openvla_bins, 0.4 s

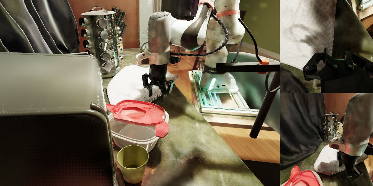R 75 18 806, 1 85 52, 83 28 -48, 59. Camera 455, -1 -86 -51

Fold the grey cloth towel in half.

128 133 131 128 128 128 174
